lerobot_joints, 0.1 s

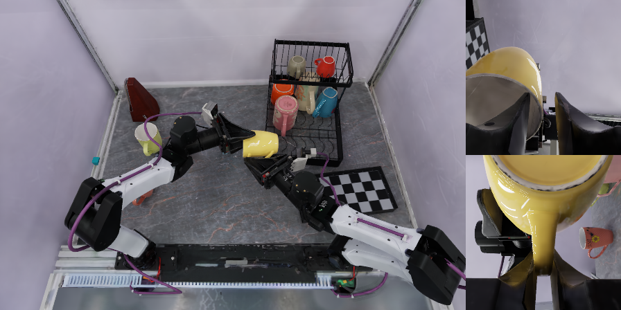R joints 50 56 22 31 13 92, 231 -33 247, 80 60 -5, -5 -1 -100, 13. L joints -33 86 51 32 35 -89, 292 -33 283, 37 -93 -5, 5 -3 100, 27. Camera -154 -20 965, 49 5 -87, 1 -100 -5
{"right_j1.pos": 50.1, "right_j2.pos": 56.5, "right_j3.pos": 22.4, "right_j4.pos": 31.3, "right_j5.pos": 13.2, "right_j6.pos": 92.2, "right_grip.pos": 15, "left_j1.pos": -32.9, "left_j2.pos": 86.0, "left_j3.pos": 50.9, "left_j4.pos": 31.6, "left_j5.pos": 35.4, "left_j6.pos": -89.1, "left_grip.pos": 31}

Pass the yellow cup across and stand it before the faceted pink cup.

{"right_j1.pos": 49.8, "right_j2.pos": 56.5, "right_j3.pos": 22.5, "right_j4.pos": 31.3, "right_j5.pos": 12.6, "right_j6.pos": 92.0, "right_grip.pos": 0, "left_j1.pos": -32.8, "left_j2.pos": 87.3, "left_j3.pos": 50.8, "left_j4.pos": 33.5, "left_j5.pos": 34.7, "left_j6.pos": -89.8, "left_grip.pos": 0}
